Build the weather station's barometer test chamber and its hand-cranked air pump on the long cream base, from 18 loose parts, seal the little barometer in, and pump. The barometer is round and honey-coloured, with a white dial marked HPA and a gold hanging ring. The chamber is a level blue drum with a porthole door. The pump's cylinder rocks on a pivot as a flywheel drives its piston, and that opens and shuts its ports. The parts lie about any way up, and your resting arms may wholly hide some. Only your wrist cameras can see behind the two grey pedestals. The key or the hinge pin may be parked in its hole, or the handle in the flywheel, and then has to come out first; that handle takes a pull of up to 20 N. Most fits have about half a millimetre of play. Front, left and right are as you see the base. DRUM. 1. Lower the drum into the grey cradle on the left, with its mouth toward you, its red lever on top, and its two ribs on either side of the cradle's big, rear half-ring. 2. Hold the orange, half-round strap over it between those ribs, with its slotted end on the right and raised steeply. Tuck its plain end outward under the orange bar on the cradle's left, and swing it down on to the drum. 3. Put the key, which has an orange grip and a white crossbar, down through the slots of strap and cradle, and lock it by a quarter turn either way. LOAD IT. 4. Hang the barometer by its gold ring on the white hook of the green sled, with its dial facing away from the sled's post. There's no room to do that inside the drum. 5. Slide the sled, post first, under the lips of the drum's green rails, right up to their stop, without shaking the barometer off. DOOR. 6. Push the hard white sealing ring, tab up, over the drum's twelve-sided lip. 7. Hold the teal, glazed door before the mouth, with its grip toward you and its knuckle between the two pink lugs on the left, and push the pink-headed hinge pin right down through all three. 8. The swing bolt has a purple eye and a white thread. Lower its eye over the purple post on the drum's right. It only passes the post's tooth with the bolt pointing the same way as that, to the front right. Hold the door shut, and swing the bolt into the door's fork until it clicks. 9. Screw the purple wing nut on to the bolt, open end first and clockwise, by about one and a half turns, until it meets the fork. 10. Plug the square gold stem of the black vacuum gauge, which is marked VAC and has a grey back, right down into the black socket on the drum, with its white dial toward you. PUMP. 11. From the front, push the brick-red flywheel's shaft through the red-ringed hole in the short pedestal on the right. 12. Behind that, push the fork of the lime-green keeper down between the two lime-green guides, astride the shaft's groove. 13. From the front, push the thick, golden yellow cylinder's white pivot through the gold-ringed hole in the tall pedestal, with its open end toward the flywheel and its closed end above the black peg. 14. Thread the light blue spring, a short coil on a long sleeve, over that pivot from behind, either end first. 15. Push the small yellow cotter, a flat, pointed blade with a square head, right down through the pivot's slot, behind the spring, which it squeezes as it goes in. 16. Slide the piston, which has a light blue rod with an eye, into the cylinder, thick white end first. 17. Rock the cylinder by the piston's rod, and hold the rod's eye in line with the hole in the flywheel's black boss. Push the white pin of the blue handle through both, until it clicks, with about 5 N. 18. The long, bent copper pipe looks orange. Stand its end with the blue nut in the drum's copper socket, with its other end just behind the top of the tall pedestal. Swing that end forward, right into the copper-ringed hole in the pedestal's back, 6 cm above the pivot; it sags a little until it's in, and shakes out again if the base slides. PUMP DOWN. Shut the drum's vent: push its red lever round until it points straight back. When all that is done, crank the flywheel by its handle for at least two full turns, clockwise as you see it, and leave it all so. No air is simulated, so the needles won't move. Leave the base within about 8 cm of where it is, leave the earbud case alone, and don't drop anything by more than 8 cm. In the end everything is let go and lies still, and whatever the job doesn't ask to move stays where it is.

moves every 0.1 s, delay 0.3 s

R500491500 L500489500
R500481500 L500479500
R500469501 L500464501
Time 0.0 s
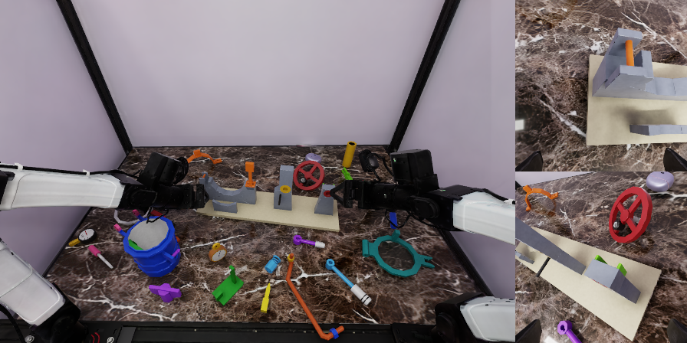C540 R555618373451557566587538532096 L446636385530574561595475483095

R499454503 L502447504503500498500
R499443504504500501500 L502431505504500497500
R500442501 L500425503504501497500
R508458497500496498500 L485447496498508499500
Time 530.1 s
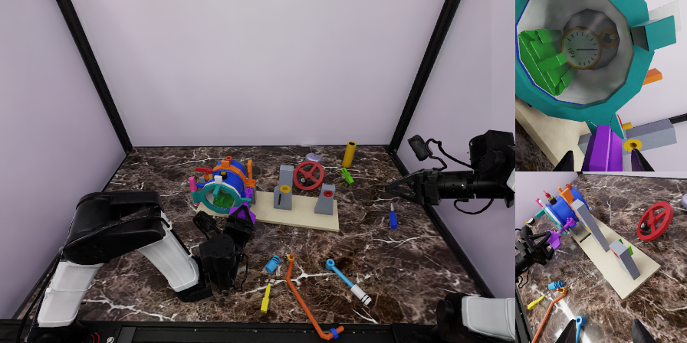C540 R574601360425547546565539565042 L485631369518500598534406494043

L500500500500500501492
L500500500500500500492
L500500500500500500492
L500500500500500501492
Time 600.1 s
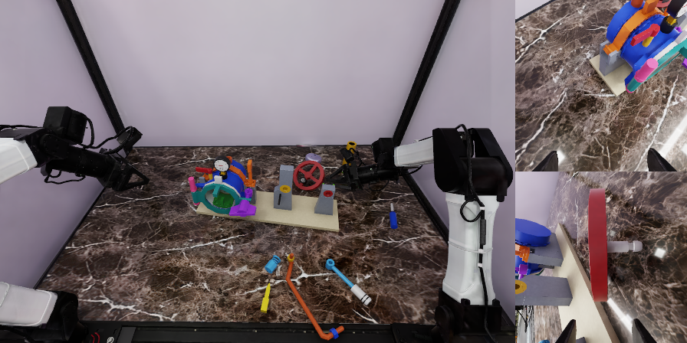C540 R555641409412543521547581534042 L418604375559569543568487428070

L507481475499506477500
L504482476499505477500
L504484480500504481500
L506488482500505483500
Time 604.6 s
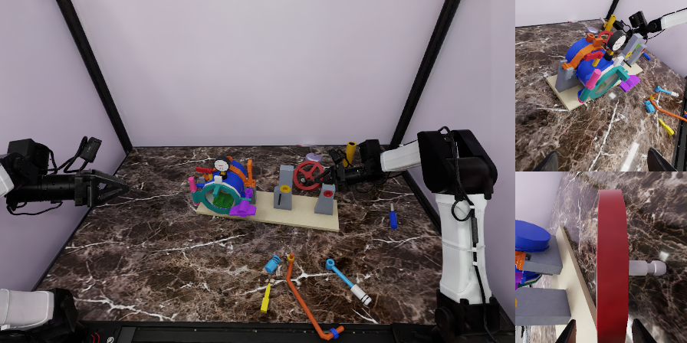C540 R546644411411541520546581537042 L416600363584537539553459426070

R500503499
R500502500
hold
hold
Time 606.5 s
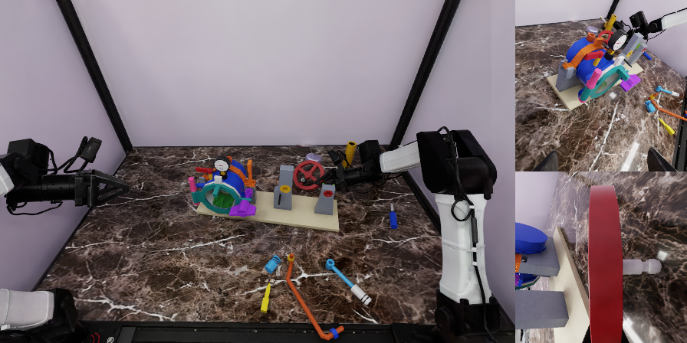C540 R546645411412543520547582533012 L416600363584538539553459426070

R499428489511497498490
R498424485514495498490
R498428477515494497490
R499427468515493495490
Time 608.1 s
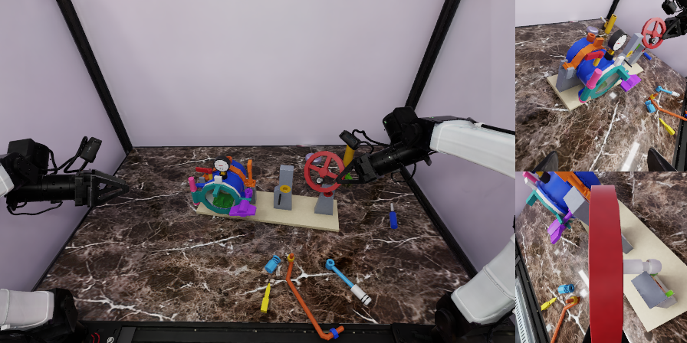C540 R550610372426565516556547568012 L416600363584538539553459426070

R508519477521479486490
R508518483521478486490
R507518489520478487490
R505516498519478488490
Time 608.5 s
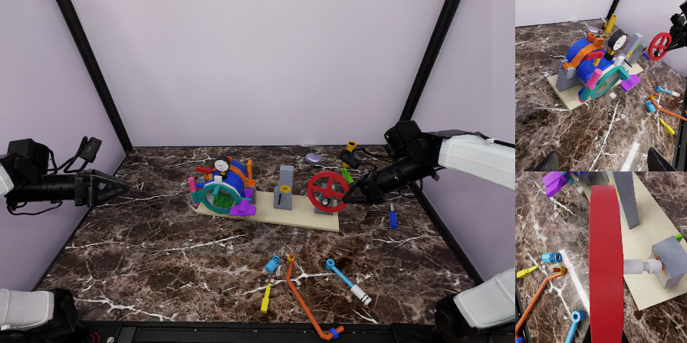C540 R552617362434574513549529583012 L416600363584538539553459426070

R503514505517480490490
R501510509514483492490
R501507512511488494490
R500502515510491497490
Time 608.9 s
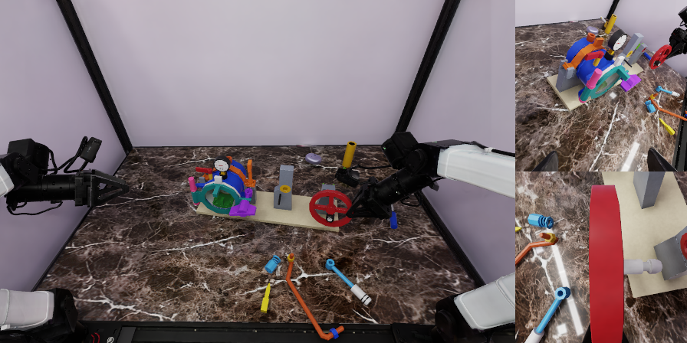C540 R555625359442581511532510594012 L416600363584538539553459426070

R499497517509493499490
R498495519509494500490
R498492521509495501490
R498490522510496501490
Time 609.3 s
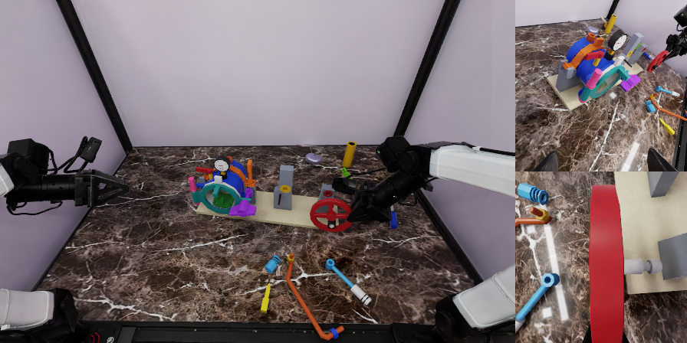C540 R556629359446584508525507596012 L416600363584538539553459426070

R498488520510497502490
R497488518509498502490
R497487516508499502490
R497487515508499502490
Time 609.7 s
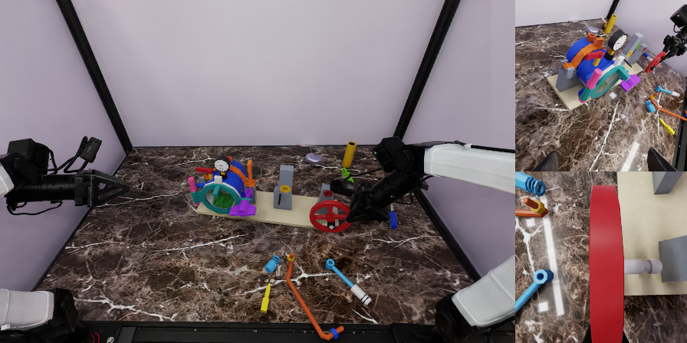C540 R556630361448585507521506598012 L416600363584538539553459426070

R497487515507499503490
R497488514507499503490
R497489513507499503490
R497492508504499503490
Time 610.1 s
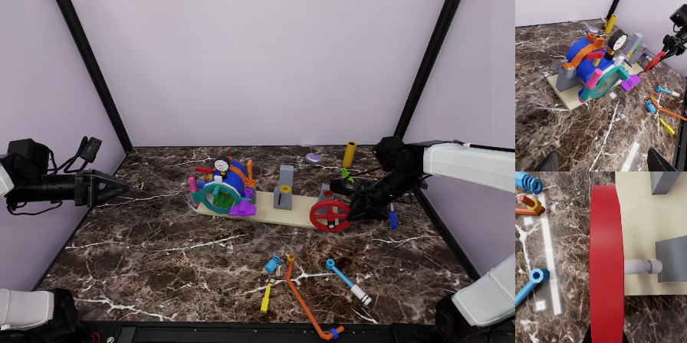C540 R556630362448585507521504598012 L416600363584538539553459426070

R498496503
R498497501
R498498500
R498499499
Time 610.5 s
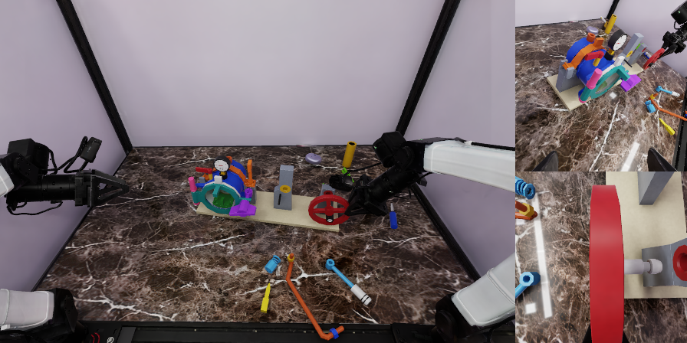C540 R556628365447584512520499598012 L416600363584538539553459426070

hold
hold
hold
hold
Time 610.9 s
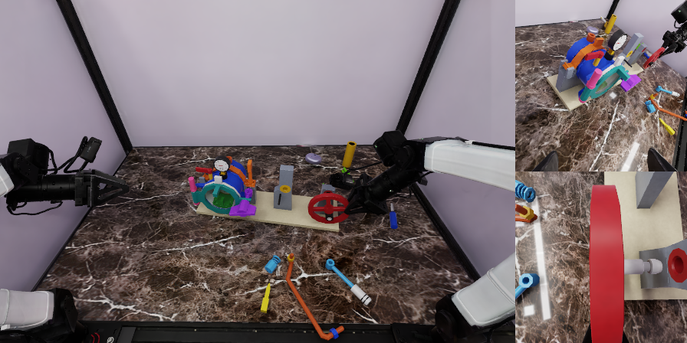C540 R555627365446583512519499598012 L416600363584538539553459426070

hold
R501500501
R502500504
R502500506
R502501506500501499490
R501501502
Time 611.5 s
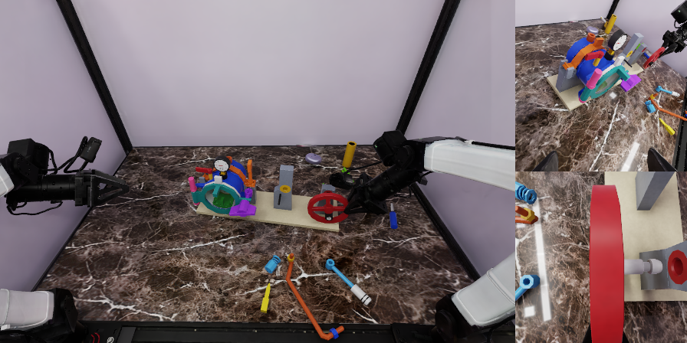C540 R555627366445583512520499598012 L416600363584538539553459426070

hold
hold
hold
R501500501
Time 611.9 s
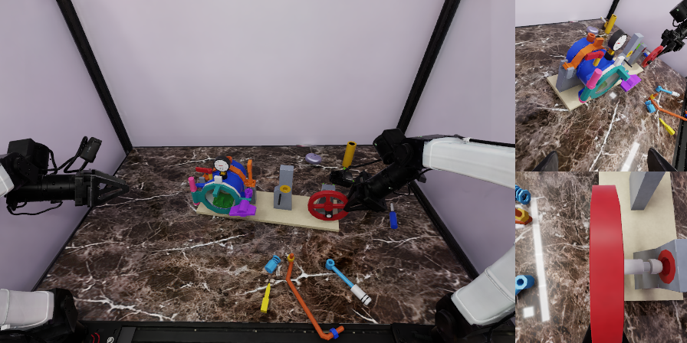C540 R555627367446583512520499598012 L416600363584538539553459426070

R501500502
R501500502
hold
R501502500
R501502499
R501502499
R501501499
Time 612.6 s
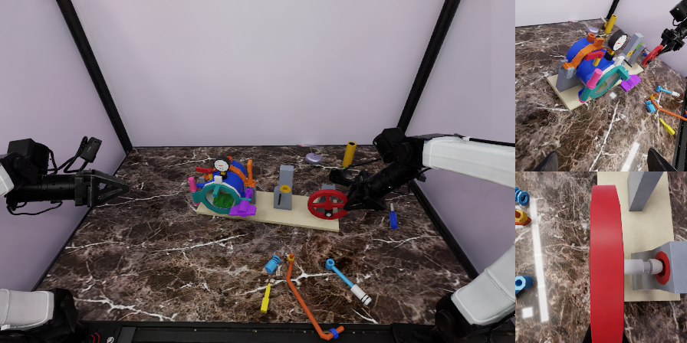C540 R555627368446583512520498598012 L416600363584538539553459426070

R501501499
hold
R501501499
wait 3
R501501501
R501500502
R501500502
R501500502
hold
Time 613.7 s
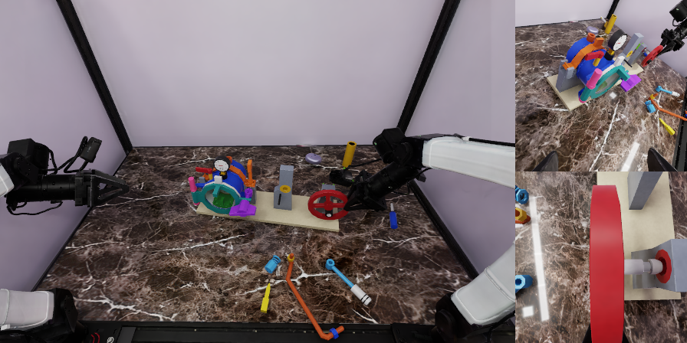C540 R556627368446583512520499598012 L416600363584538539553459426070

hold
R501500504
R501500506
R501500505
R501500503
R501500501
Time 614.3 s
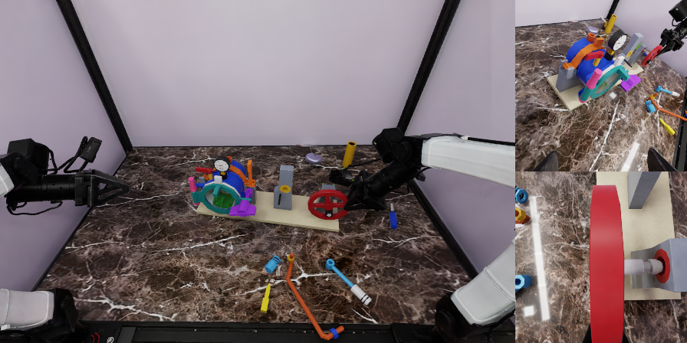C540 R556627369446583512520499598012 L416600363584538539553459426070

hold
R501500503
R501500506499499500490
R502500509
R502501509
R502501507
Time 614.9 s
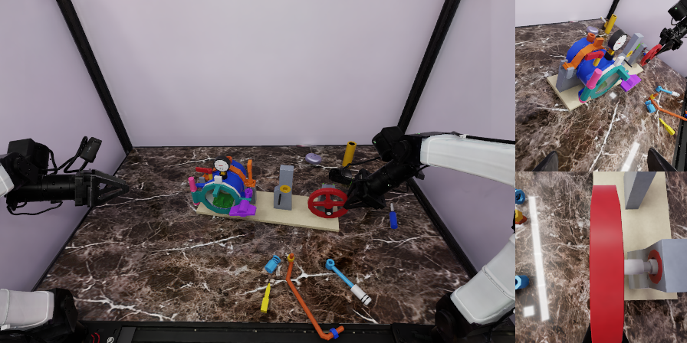C540 R556627370446584512521499598012 L416600363584538539553459426070

R502501506
R502501507
R502501508
R502501508
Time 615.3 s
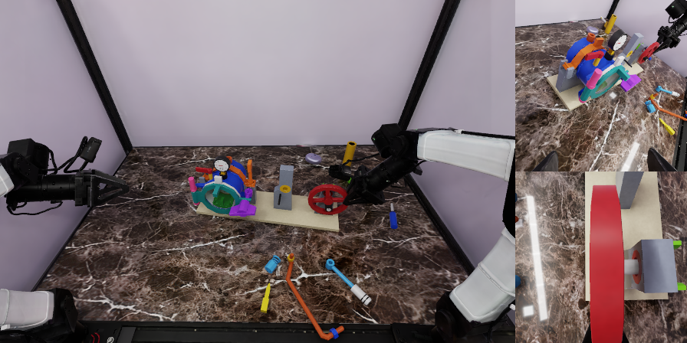C540 R557627373446584512520499598012 L416600363584538539553459426070

R502500508
R501500506
R501500506502500500490
R501499507503500500490
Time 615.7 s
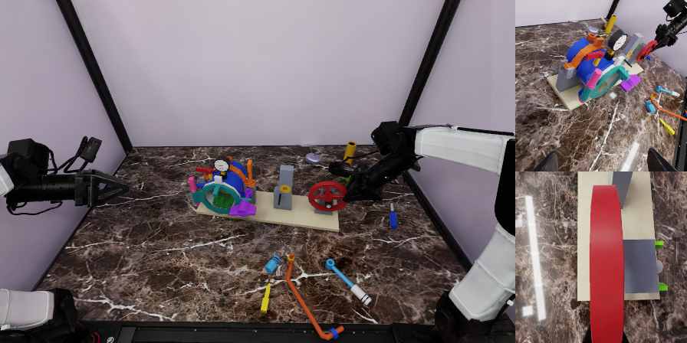C540 R557627377446584512520499598012 L416600363584538539553459426070

R502500507504500500490
R502499509504501500490
R502499511505501500490
R502499511505501500490
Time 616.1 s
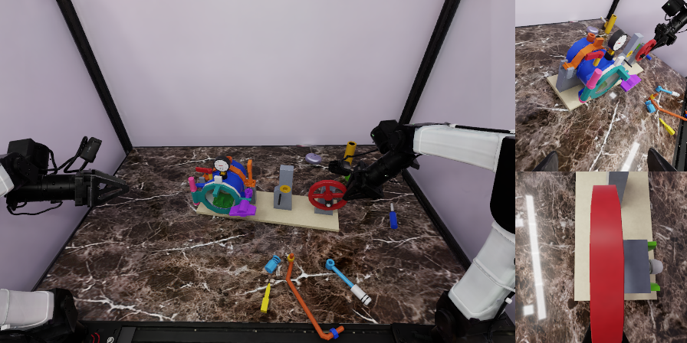C540 R557627377446584511520500598012 L416600363584538539553459426070

R502499511505501500490
R502499511505501500490
R502499511505501500490
R502499511505501500490
R502499510505501500490
R502499510504501500490
R502499510504501500490
R502498510504501500490
R502498509504502500490
R502498509504502499490
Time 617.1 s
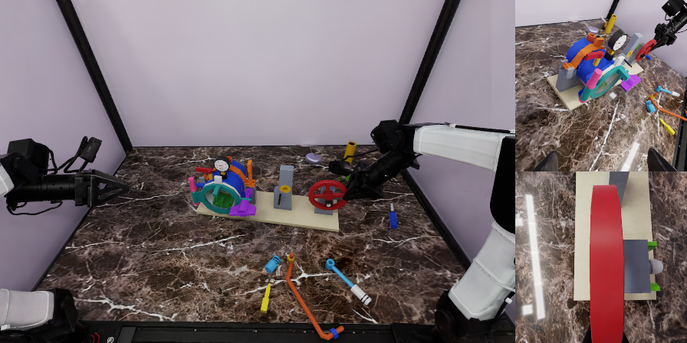C540 R557627377446584511519500598012 L416600363584538539553459426070

R502498509504502499490
R501499509504502499490
R501498509504502500490
R501498509504501500490
R501498508504501500490
R501498509504501500490
R501498509504502500490
R501498509504501500490
R501499506503501500490
R501499504501501500490
R501500502
R501500501
R500500501500500500490
R499500501
R499500501500500500526
R499500501500500500526
R499500500500500500523
R497502489496498499500
R497502489495498499500
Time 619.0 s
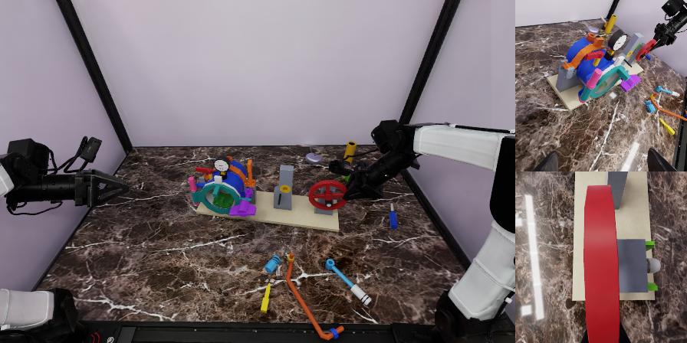C540 R558627380446583515521495598036 L416600363584538539553459426070

R497502489495498499500
R497502489496498499500
R501499487495499500500
R506496485493500500500
R508493484493499500500
R507490483493499500500
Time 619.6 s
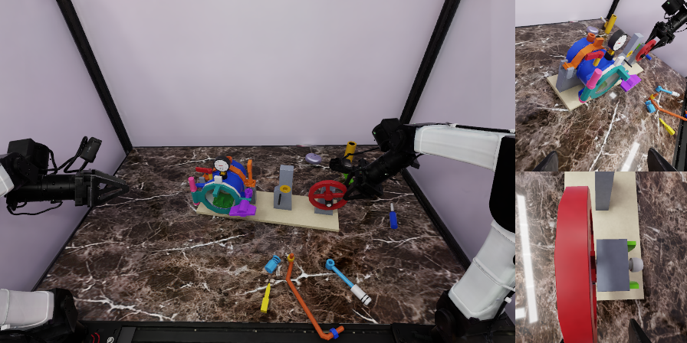C540 R558627381446583515521495598037 L416600363584538539553459426070

R508490482494499500500
R509490482494498500500
R509488483495498500500
R508486484496498501500
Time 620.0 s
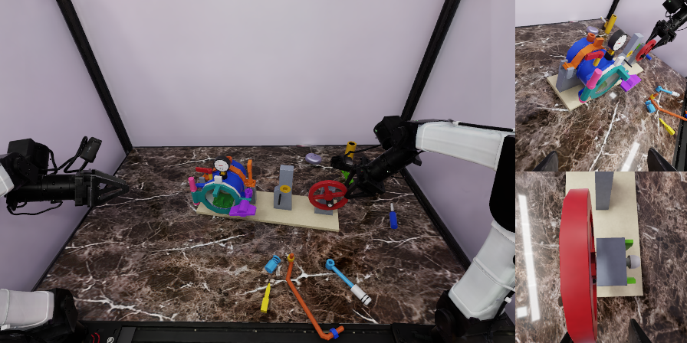C540 R559624380447584514521497598037 L416600363584538539553459426070

R508485485497498501500
R508485486498498501500
R505486486498498501500
R502490483497497501500
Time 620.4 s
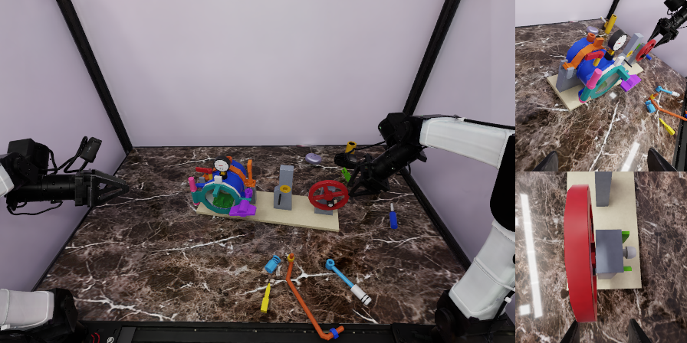C540 R562622380448584514521498598037 L416600363584538539553459426070

R500493482496497501500
R500494482496498501500
R500494483496498502500
R499494483496498502500
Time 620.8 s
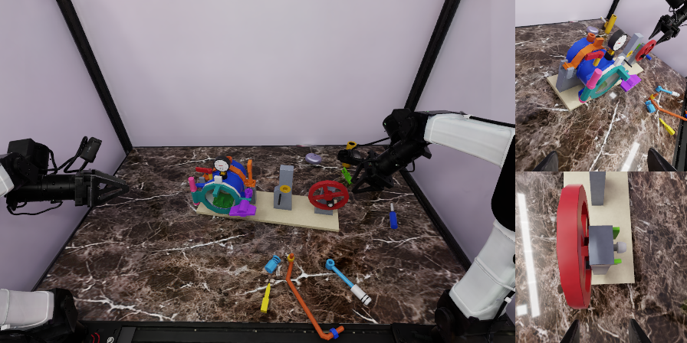C540 R563620381448584515521496598037 L416600363584538539553459426070

R499495484497498502500
R498497487497499502500
R498500491497499502500
R498503494497499502500
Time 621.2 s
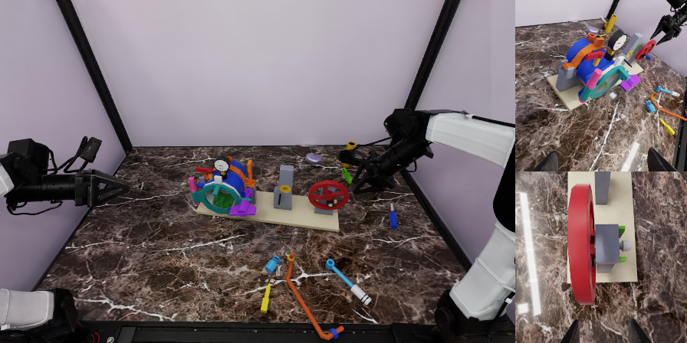C540 R564618378448584514520496598037 L416600363584538539553459426070

R498505496497499501500
R499505498
R499505499
R499505500
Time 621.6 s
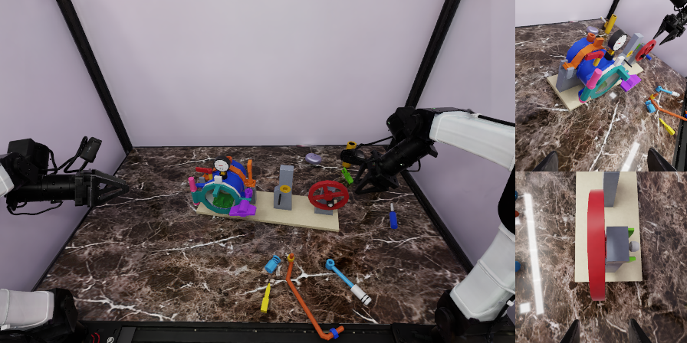C540 R563617377447584513519498598037 L416600363584538539553459426070

R500505500
R500505500
R500504501
R500503501
hold
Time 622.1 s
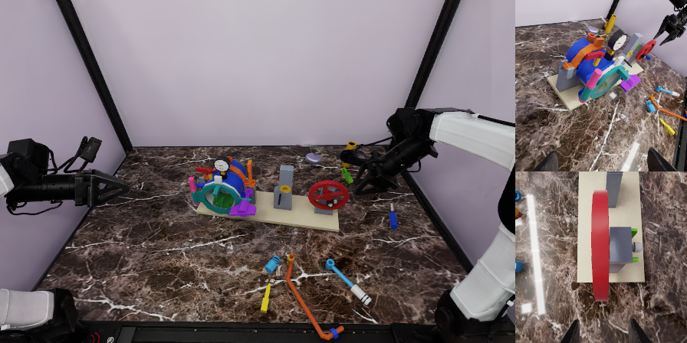C540 R563618376446584512519498598037 L416600363584538539553459426070

hold
hold
hold
R504490498503508501500
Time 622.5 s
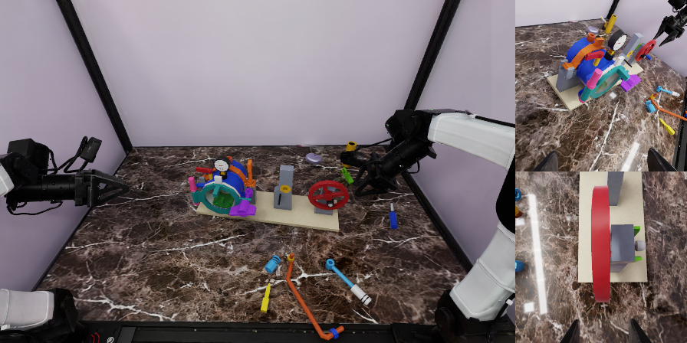C540 R563619376447584511519500598037 L416600363584538539553459426070

R508480495505515501500
R511482502508522502500
R514483513511526503500
R515500529512528503500
R517517540511529504500
R514516538509523503500
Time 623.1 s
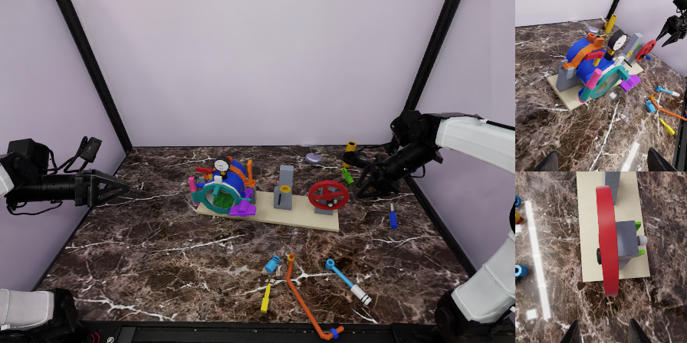C540 R565616374446582520531497595037 L416600363584538539553459426070

R514515542512523504500
R514514546514523504500
R513513538512519503500
R514515538512521505500
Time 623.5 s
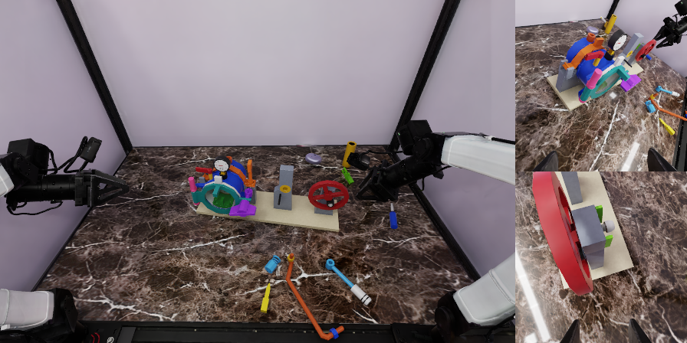C540 R568623380449579535551495586037 L416600363584538539553459426070

R516514541514522506500
R518517541515525509500
R519518542515526510500
R520511544517526511500
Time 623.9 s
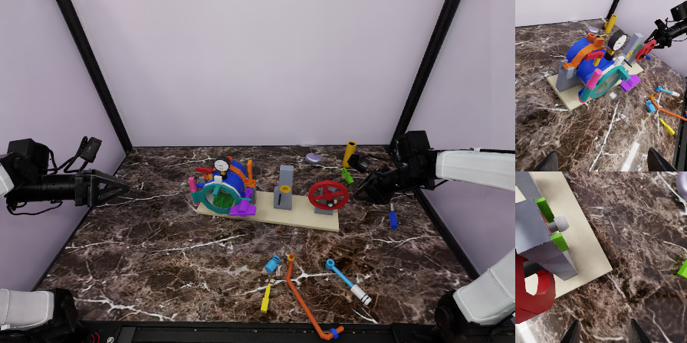C540 R570631386452574547564493577037 L416600363584538539553459426070

R520503547519526512500
R521497552521525513500
R520494553520523513500
R519489550519520511500
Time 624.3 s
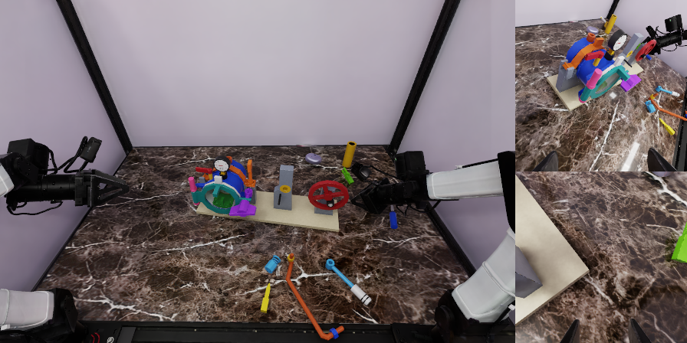C540 R574643392457568560579496562037 L416600363584538539553459426070

R516486545518516509500
R514483539516514507500
R513483535514512506500
R512482532513510505500
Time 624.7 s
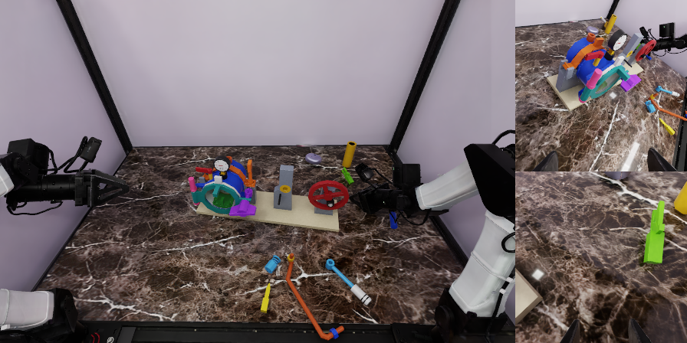C540 R577649401461558572588500548037 L416600363584538539553459426070

R512480530513509504500
R512478530513509503500
R511480529512508503500
R511481528511508502500
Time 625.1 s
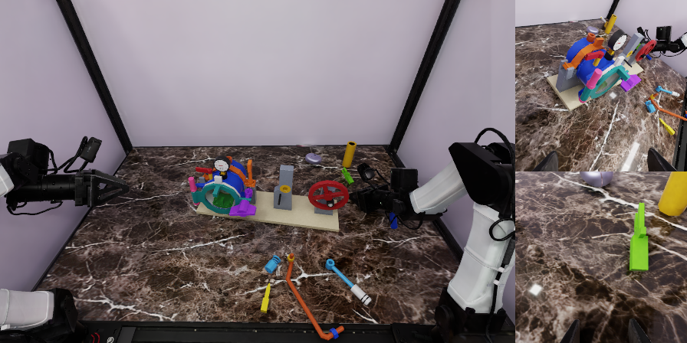C540 R579651405463553576590503543037 L416600363584538539553459426070

R511482527510508502500
R511482523509508502500
R510482520508507501500
R510483518508506500500
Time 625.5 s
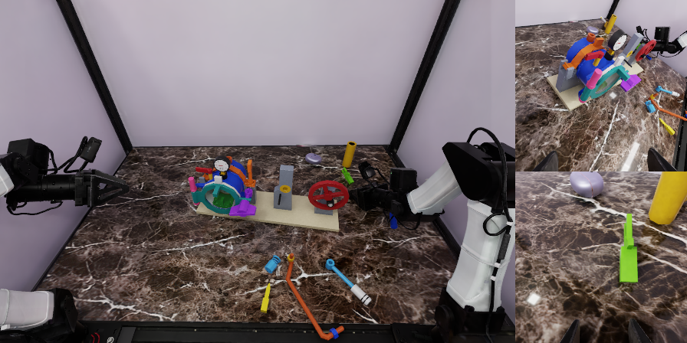C540 R579651409463549579592503540037 L416600363584538539553459426070

R510483517507506500500
R509483517507506500500
R509483517507506500500
R508484515507505500500
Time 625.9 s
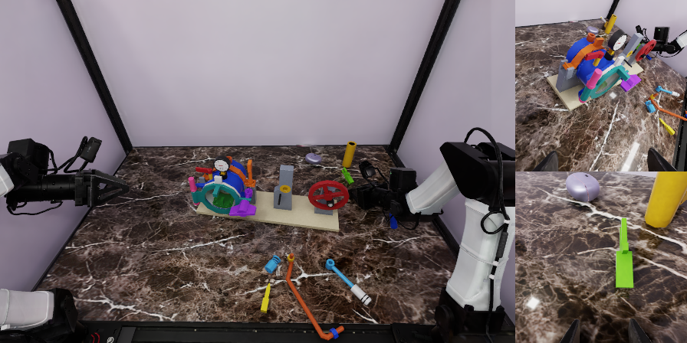C540 R579651410464548580592504539037 L416600363584538539553459426070

R506487510505503500500
R503493505503502500500
R501497502
hold
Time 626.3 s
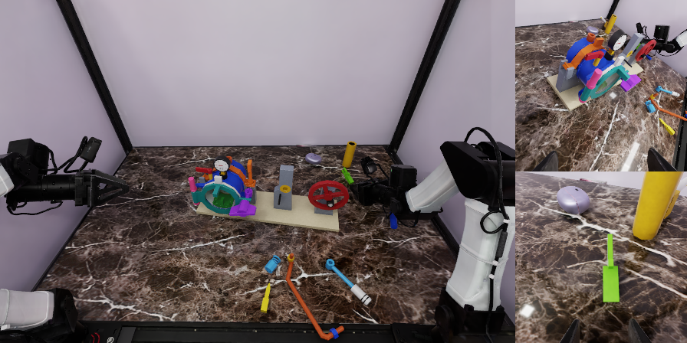C540 R582648414468544584594502535037 L416600363584538539553459426070

hold
R498500499
R498500499
R498500499
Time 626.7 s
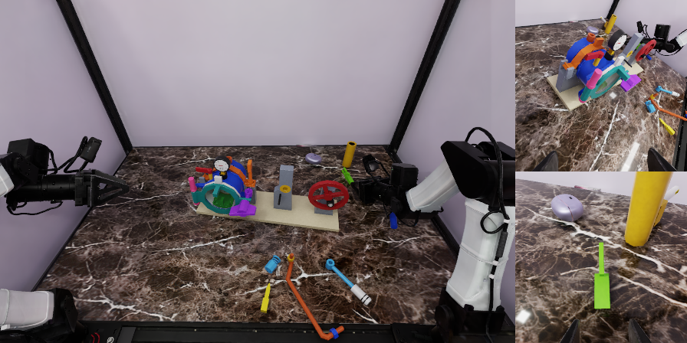C540 R582647414469543585594501534037 L416600363584538539553459426070

R498500499
hold
R496503506
R493506512500500499500
R493507513
R493509511
R491509508
R492507509
R492508508
R493508507498500501500
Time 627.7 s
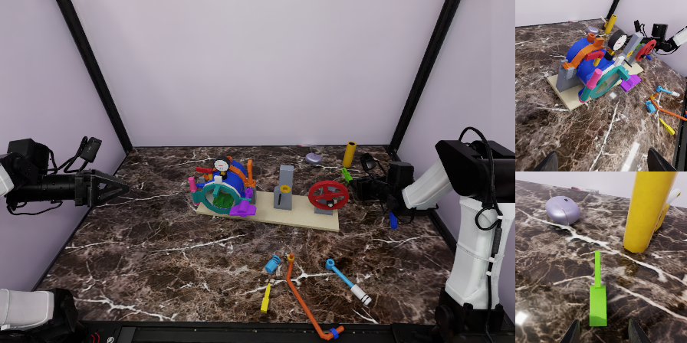C540 R581648419469542585594500534037 L416600363584538539553459426070

R494507504
R494507504
R493508504
R494508503
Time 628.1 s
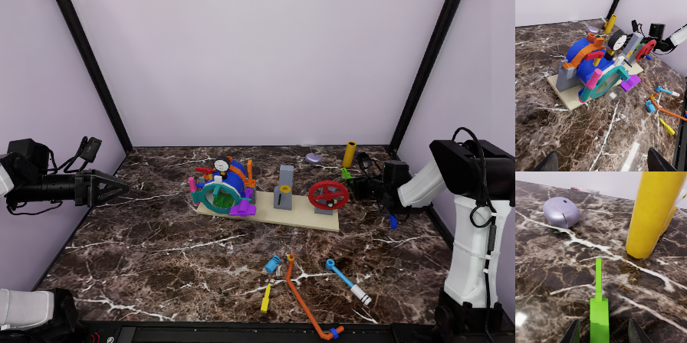C540 R580649422469542585594500534037 L416600363584538539553459426070

R495508501
R496506499
R497506499
R496506499
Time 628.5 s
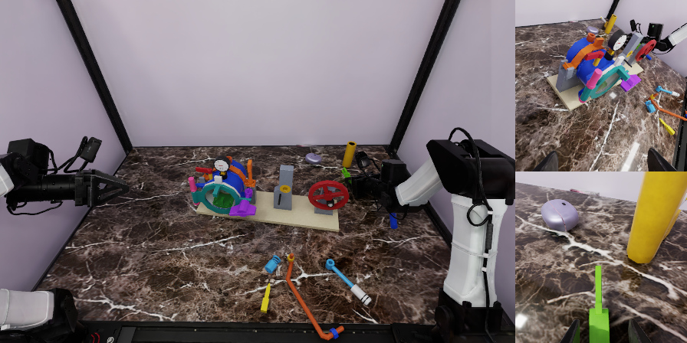C540 R580650423469542585594501534037 L416600363584538539553459426070

R496506498
R497506498
R498505498
R499504498
R500503499
hold
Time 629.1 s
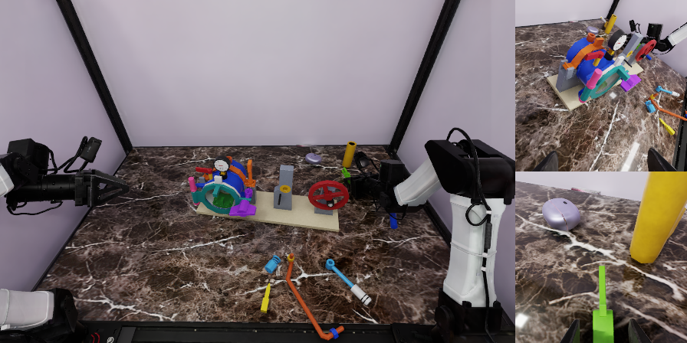C540 R579651423469543585594501534037 L416600363584538539553459426070

R500501499500499500464
R500500500500499500464
R500499500501499500479
R500499500501499500488
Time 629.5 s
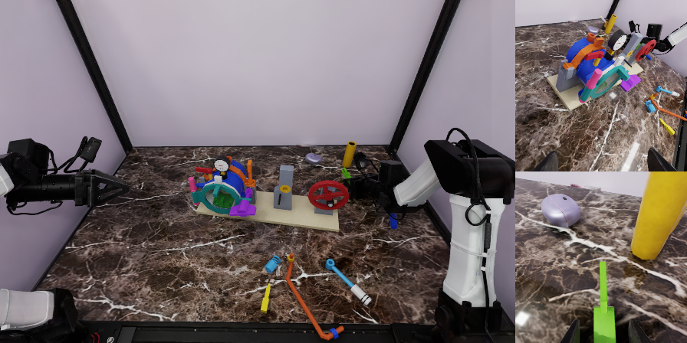C540 R579651423469543585594501534022 L416600363584538539553459426070

R500499500501499500488
R500499500501499500488
hold
hold
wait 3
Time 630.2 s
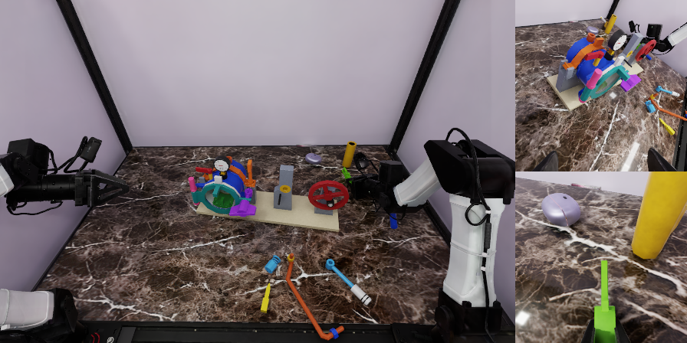C540 R579651423469543585594502534014 L416600363584538539553459426070

hold
hold
R500487500
R500475500
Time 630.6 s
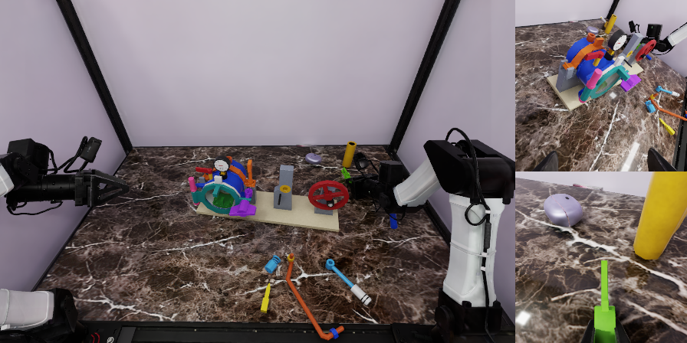C540 R578651423468543584594502535014 L416600363584538539553459426070

R496467500496501505490
R493459501492501509490
R490460503489503515490
R487468502486504519490
R485481497481505522490
R483489493478505523490
